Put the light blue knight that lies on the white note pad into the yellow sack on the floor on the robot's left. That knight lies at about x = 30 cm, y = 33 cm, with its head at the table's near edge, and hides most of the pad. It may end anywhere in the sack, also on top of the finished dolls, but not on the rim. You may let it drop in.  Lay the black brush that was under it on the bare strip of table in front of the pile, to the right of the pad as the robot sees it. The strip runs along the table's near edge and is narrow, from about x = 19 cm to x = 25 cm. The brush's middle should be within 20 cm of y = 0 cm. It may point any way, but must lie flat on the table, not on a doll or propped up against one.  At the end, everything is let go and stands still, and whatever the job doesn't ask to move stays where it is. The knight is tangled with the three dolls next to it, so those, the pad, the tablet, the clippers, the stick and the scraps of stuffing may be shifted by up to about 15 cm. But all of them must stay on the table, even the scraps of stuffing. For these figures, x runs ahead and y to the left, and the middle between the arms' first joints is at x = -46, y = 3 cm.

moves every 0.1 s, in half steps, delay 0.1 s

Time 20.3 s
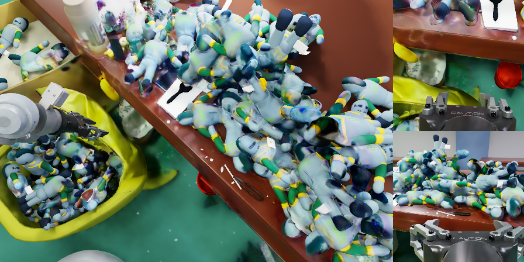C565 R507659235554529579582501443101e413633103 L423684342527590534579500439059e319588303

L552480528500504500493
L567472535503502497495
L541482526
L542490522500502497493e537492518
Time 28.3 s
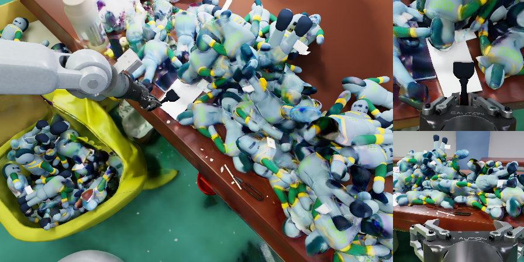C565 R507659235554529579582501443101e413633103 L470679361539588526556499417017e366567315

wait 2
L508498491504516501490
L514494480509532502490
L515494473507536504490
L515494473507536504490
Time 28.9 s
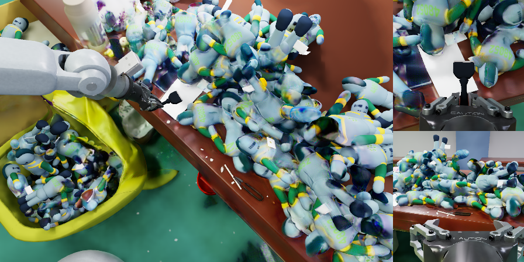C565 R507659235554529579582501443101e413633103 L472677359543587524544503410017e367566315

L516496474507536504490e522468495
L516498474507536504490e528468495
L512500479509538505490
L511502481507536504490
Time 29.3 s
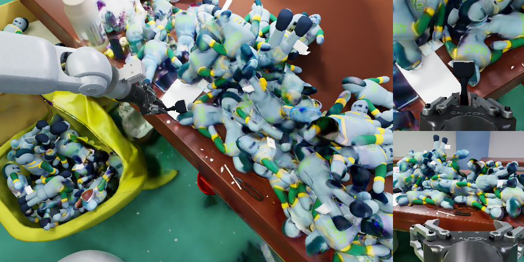C565 R507659235554529579582501443101e413633103 L476676353546587516517509402017e371561315

L517502480507536504490
L520504480509536502490
L520508480509536502490
L518512479509536505490
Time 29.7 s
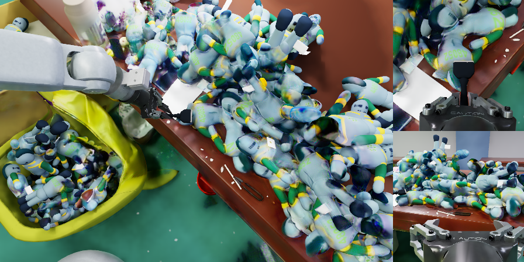C565 R507659235554529579582501443101e413633103 L480677348548587508489515402017e376559314

L522514480509536505490
L524518481507536504490
L520522483507534504490
L520524483509534502490
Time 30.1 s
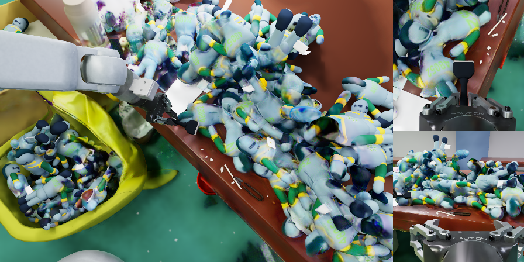C565 R507659235554529579582501443101e413633103 L485679343548588500463520409017e384560312

L520526485509534502490
L515532489509534505490
L508534496505518504490e519534495
L505530504e506534500
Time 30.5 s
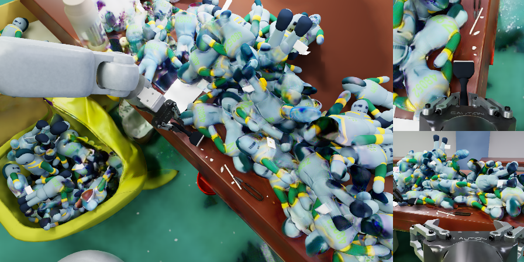C565 R507659235554529579582501443101e413633103 L490684339546589494442524422017e391563310

L500526503
L502518504
L503516500
L502516501
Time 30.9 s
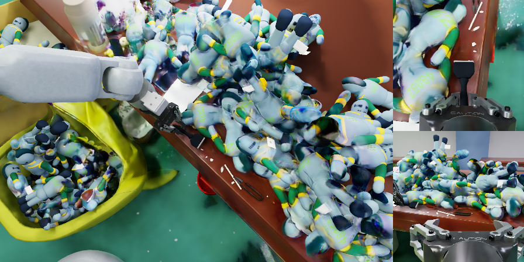C565 R507659235554529579582501443101e413633103 L490689340545589494442524422017e392568310

L502516501
L500516500
L500514500
L499510502
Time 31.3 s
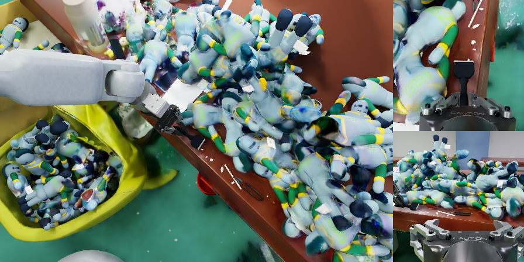C565 R507659235554529579582501443101e413633103 L490692340545589494442524422017e393570309

L500504500
hold
hold
L500502500500500500514
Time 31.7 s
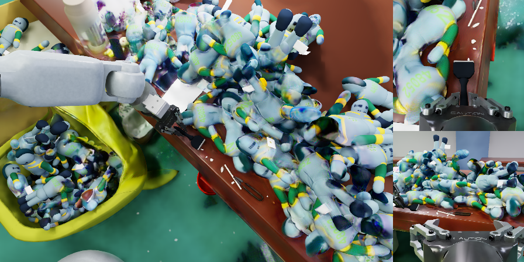C565 R507659235554529579582501443101e413633103 L490692340545589494442524422017e394571309

L499502502500500500510
L500502500500500500508
L497502500
L500502500
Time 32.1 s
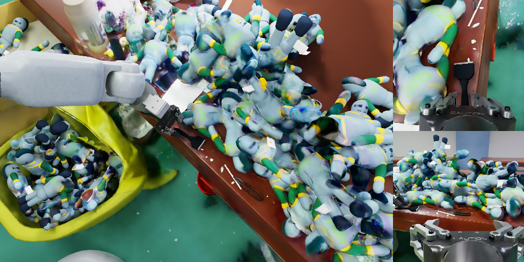C565 R507659235554529579582501443101e413633103 L490692340545589494442524422026e394571309

hold
hold
L493474499
L486450501
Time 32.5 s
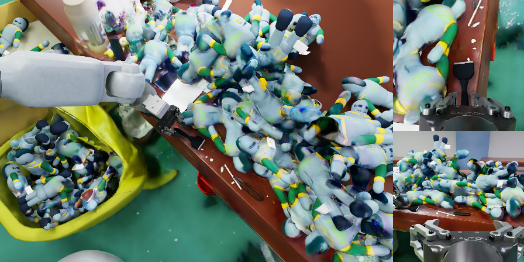C565 R507659235554529579582501443101e413633103 L490692339545589493442524422026e393570309

L471424497500500500522
L456418484502500501522
L451414477500502500536
L451416472497502500525e419446510
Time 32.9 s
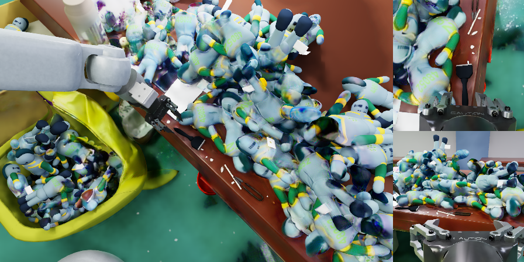C565 R507659235554529579582501443101e413633103 L485678340545589495442525422045e385559311

L469456481499500502515e447476508
L493488486
L499502492
hold
